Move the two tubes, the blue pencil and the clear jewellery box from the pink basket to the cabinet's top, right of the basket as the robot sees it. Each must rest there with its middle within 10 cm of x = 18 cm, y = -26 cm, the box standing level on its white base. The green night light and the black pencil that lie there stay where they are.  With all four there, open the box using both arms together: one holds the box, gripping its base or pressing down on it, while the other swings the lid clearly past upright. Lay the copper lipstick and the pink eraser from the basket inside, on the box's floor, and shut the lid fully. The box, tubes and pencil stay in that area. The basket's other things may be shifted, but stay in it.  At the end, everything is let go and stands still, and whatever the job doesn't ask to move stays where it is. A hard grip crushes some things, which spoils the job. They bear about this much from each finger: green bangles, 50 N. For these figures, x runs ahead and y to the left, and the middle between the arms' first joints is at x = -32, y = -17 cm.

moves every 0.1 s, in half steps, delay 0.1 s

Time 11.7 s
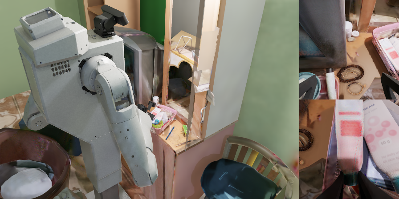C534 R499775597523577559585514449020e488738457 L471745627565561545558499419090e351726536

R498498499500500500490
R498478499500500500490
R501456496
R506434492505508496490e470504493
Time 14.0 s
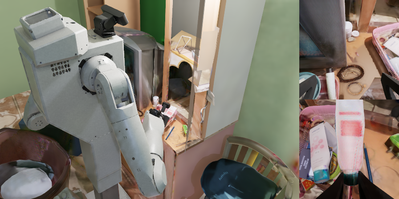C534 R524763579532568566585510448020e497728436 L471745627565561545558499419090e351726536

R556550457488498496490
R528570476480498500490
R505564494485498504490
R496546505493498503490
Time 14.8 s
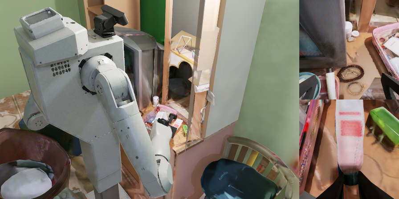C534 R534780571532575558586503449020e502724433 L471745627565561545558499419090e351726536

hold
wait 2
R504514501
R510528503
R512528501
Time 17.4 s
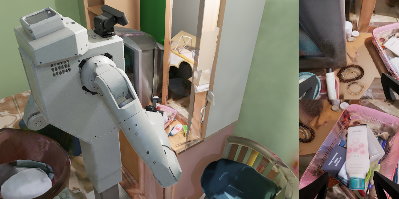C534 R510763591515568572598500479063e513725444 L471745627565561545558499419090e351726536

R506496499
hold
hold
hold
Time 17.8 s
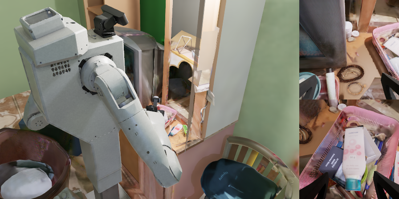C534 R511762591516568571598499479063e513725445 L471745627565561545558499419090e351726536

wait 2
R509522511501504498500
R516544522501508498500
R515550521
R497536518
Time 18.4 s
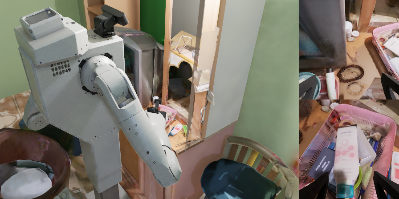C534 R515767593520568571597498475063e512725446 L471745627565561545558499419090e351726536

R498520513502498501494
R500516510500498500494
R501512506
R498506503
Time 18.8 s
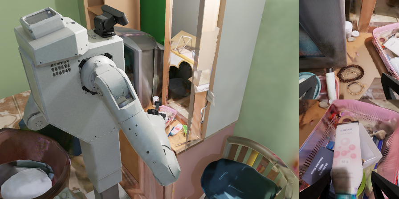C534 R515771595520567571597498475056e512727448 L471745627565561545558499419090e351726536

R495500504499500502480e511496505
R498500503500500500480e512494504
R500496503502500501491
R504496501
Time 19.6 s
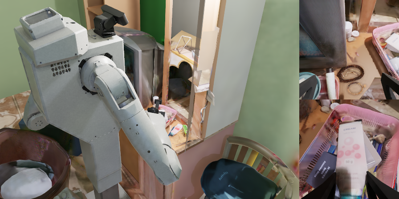C534 R515767596520566572597498474040e513726448 L471745627565561545558499419090e351726536

R499474487507508497500
R489500492
R491506496
R497502498
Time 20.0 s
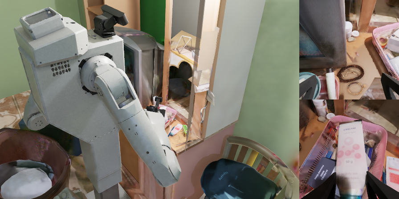C534 R516762594525563573595498470040e512726446 L471745627565561545558499419090e351726536

hold
hold
hold
hold
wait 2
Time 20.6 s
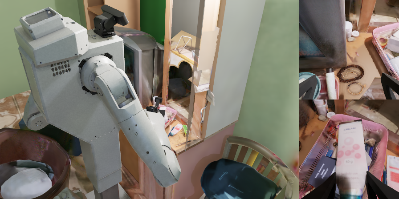C534 R516762594524563573595498470040e512725444 L471745627565561545558499419090e351726536

hold
R517504463505512511500
R537508425510526520500
R549518395509532521500
R535530387505528524500
R524542409499522532500e466474428
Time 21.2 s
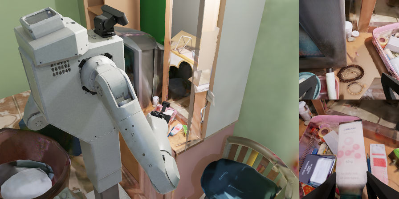C534 R525762581530561573588512454040e509721434 L471745627565561545558499419090e351726536

R520548431494518535500e470486453
R507552466493508527500
R493548490494500518500
R494530498496498509500
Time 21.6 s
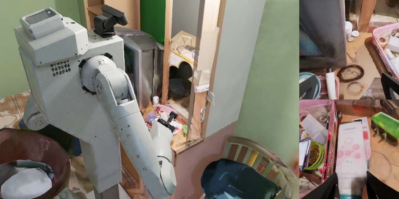C534 R528771569524568569579528445040e505718425 L471745627565561545558499419090e351726536

R499514502498500506500
R498504503
R498502503
hold
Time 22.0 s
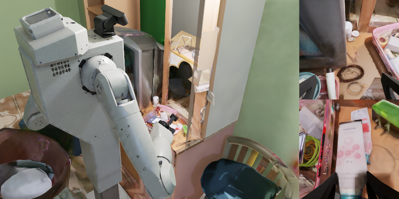C534 R528774569521570568578530445040e505719425 L471745627565561545558499419090e351726536

hold
hold
R484514508 L541508478504518508500
R471528513 L582518455507534517500
R475528511 L609520448512544521492
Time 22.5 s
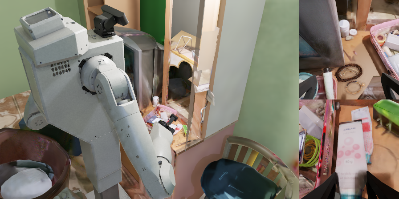C534 R527776570521570568578530445040e504719426 L475747623565564541553501415090e352728540

R486518505 L607514464515544521492
R502506501 L598520467516544519492
R504504498 L559510486510526517500
L564508480506524519500e645532388
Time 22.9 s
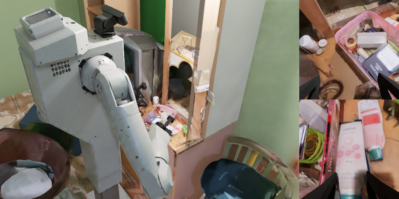C534 R523779571520570568578531445040e502721428 L494750615568568528524515404079e359735559

R501502498501500498514 L570514464504536525500e636534435
R501500498500500500507 L584520459507552532500e621536516
R500482490498500496500 L584516477513560534495e598536600
R497462480499500492500 L572512493517562535495e577528652
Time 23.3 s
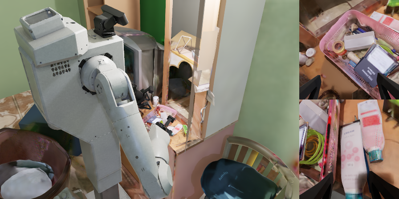C534 R524778571521570568578531445048e502721427 L503753609564575517503519402077e374739554

R504446464500500480506 L559512508521564535495e564516677
R510448448500500470506 L547512517523564534500e560504679
R513454441499500467511 L539512521523564534500e562496666
R513458441498500469508e499456447 L534510525521564532500e567488650
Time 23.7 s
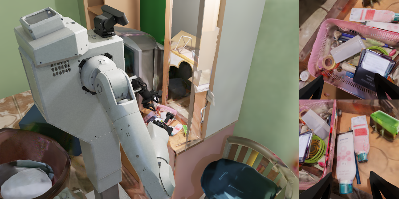C534 R526768565532565568581518445054e503716421 L512756606553585503466524409071e384742576

R505474462499500482505e495474466 L530508530521562532500e569482639
R498492479500502493500 L528506530521560532500e571474630
R495500494 L528506530519558531500e570468628
L528506530518558530500e570460625
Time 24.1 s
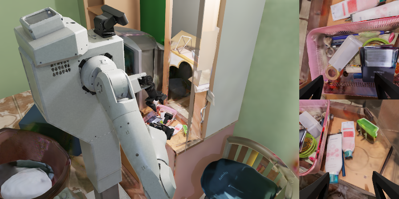C534 R528764558540562568583507444060e503710414 L517758607536593495432523430071e394740597

L527506532518558530495e572452622
L524506532518558530495e574446616
L525508533518560530500e577442608
L527512532519562531500e582440599
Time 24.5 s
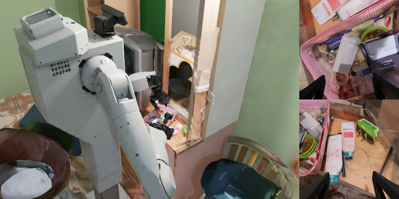C534 R528764558540561568583507444060e503710414 L520761608519598493410514458065e405734614

L522516531515546523500e561448579
L517520527511530515500e543458561
L510514524507514507500
L505506521
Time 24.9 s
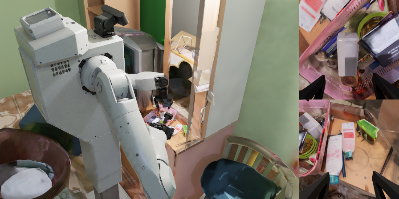C534 R528763558540561568583508444060e503710414 L523764610505600497401505483065e414726626

L500506507e501484523
L499504502e500486520
L499500509
L505492514
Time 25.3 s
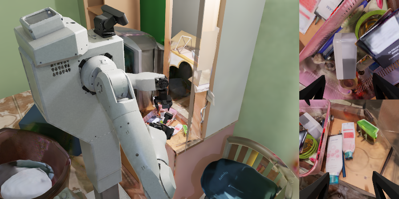C534 R528763558540561568583508444060e503710414 L523766610504600497401503485065e415724629

L501498506
hold
hold
hold
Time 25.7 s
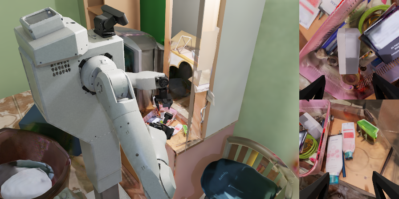C534 R528763558540561568583508444060e503710414 L523765611504600498401504484065e414724629

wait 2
L502518514503504490500
L503536527504508481500
L490548520503506490500
L482552504e480494510
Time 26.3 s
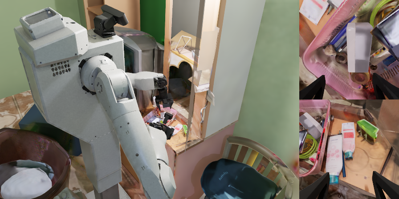C534 R528763558540561568583508444060e503710414 L525768615514599500402514487065e412724630

L495542496499500502488e495492511
L501530498497500500488
L507514510500498497489
L503514502
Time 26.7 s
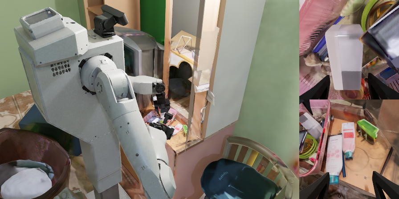C534 R528763558540561568583508444060e503710414 L523777615513599500402512487052e409724630

L501510496
L501506496
L501502496500502500482e505492511
L501500496500502500482e505490514
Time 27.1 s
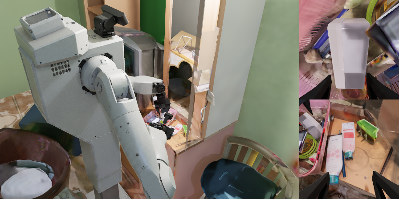C534 R528763558540561568583508444060e503710414 L524778616513599500402513487044e409724631

L501496498499502502491
L500496503500500500494
L502468501500500500494
L500442500500500500494
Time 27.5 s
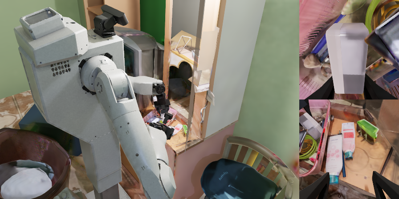C534 R528763558540561568583508444060e503710414 L523778615512599499402512488038e409723632

L504410501500500497504
L509394501e514458549
L506432502e512464541
L506468509
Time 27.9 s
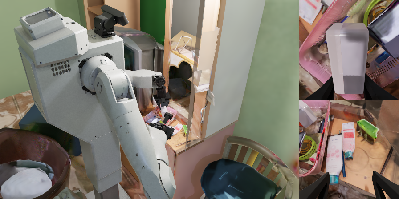C534 R528763558540561568583508444060e503710414 L523763614513599499402513487037e410719636

L501496506
L495508494
L496504495
L498502496
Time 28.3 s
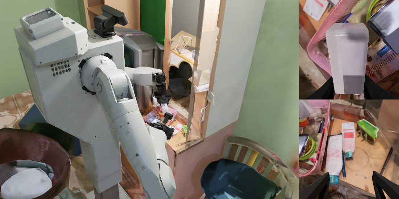C534 R528763558540561568583508444060e503710414 L524760615514599500402514488037e411717639

hold
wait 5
L501500481499512482500
L504498461494524464500
L490504446492530457500
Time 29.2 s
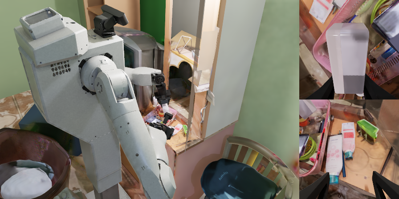C534 R528763558540561568583508444060e503710414 L526759614523597498403523492037e408717639

L484512447491530459500
L486510448492530457500
L491504451493530458500
R480488510512500511500 L491502451493530458500
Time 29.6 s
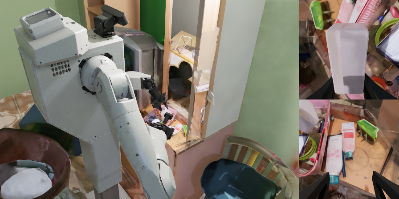C534 R528763558540561568583508444060e503710414 L525760603551584484416553509037e393718637

R461476519526502522500 L492502453493530458500
R448472524534504527500 L491502451495530456500
R448476521532504528500 L492504450493530455500
R451478524530502527500 L491508451493528463500
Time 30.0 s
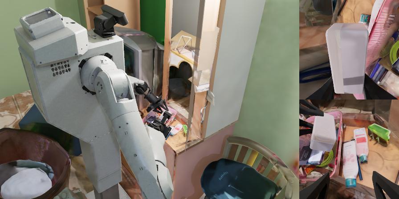C534 R521759561534553577579528446060e500710413 L526758593572562468442578521037e382718636

R458478527530502524500 L491510461495524466500
R481492523517502515500e469522509 L496504475496516478500
R494504518505502506500e477524515 L498504486497508488500
R502510514 L499502494499504494500
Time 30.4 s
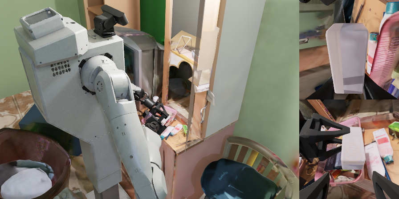C534 R514755566529544585574547451060e495713413 L525759586577545455462589525037e378718635

R502508511
R503504507
L500498497
L500498497
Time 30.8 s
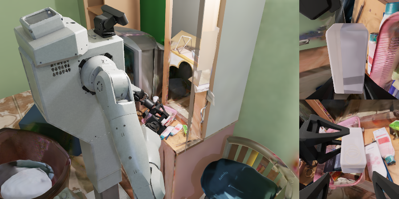C534 R515756568529544585573548451060e493715414 L525759586577544455463590525037e378718635

hold
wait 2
R506508509
R514514518499498502500
R517518532499498502493
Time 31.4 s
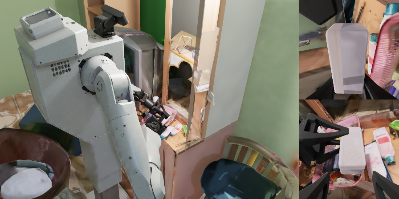C534 R515757569529545585573547450060e493716415 L525759586577544454464590525037e378718635

R516518539502498501493
R508512533502500501491
R505506521500500500495
R503500510500500500483
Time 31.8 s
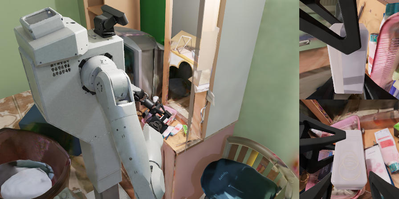C534 R518761575528545585573548451049e494720421 L525759586577544454464590525037e378718635

R500500503502500501486
R500500500500500500494
R500500500500500500494
R501500498500500500494 L500500500500500500516
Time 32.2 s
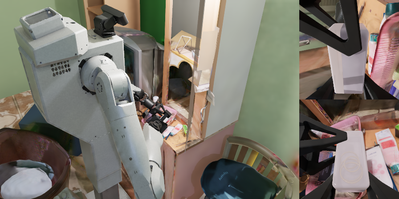C534 R518761575528545585573548451040e494721422 L525759586577544454464590525037e378718635

R501500498500500500504 L501500498500500500516
L484492508500500500513
L467484518
R523506475491506486500 L456480523498498516496
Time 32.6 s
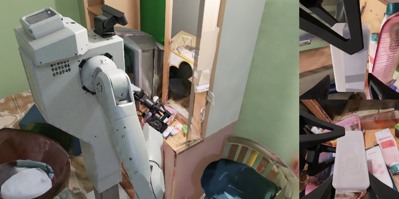C534 R518761575528545585573548451040e494721422 L524758586578543454465590525053e377717635

R546512450480512473500 L450486521495496531500
R556512437476514468500 L476492500493494540489
R553512434475512470500e497480473 L499500484493494544493
R546524444477512471500e489490482 L520502475490494545488
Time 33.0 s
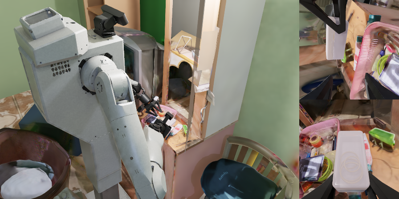C534 R527763566543549576575527440040e495718419 L515757589567559455443580521043e375713639

R539536449477514471500 L530500470488492543492
R516556472481510479500 L529506474492492546488
R508562489487508483500 L527508473492492546493
R499550502493504493500 L527504473490492545488
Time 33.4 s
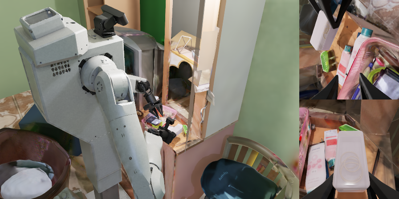C534 R534771557558551564573503431040e493718417 L518759584545576453419557513027e388718637

R499530504e473518513 L527504473490492545492
R505508506e478512506 L526506472490494547489
R503506502 L526508472490494547493
R494508501 L527504473492494541494
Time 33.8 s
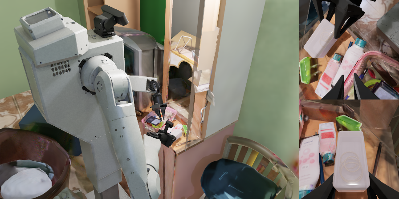C534 R535777558560550562572500430040e489721420 L521762579520584449404526505011e405721634

R496504499 L522502476493494537500
L515502483494496525495
L513502489495496516500
L505502494499498509500
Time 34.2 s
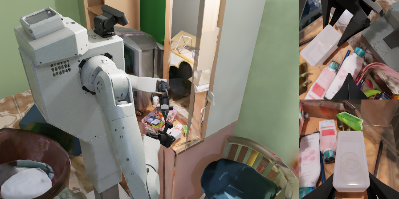C534 R534778558560551562572500430040e489721420 L525763575503584446400505501000e417723630

hold
hold
hold
hold
R495512496506500495500
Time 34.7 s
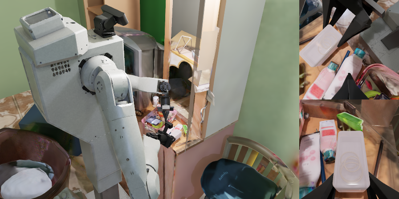C534 R534778558560551562572500430040e488721420 L525763575502584446400502501000e419723630

R491528491509500491500
R490536490
R492528494 Le503488517
R500508503 Le503484520
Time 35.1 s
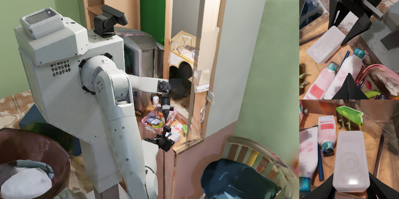C534 R533783556562547563572500430040e487721420 L525763574501584445400502501000e419722630

R502504504 L503498507
R502502501500500500514 L517508497506498505500
R502502501500500500512 L527522473512500511500
R503500500502506497508 L534526456511502513500
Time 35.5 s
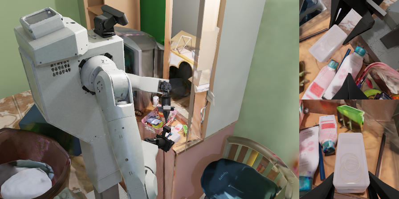C534 R533783557562546564572500430047e486722420 L526765575499586449400499500000e422721631

R503500500504512495500 L538520451507502510500e571486487
R498502499506514495500 L527522470507502507500e554482497
R496502499506514495500e451522516 L520524490506500505500
R497506498504516495500e443522518 L514524501505498504500
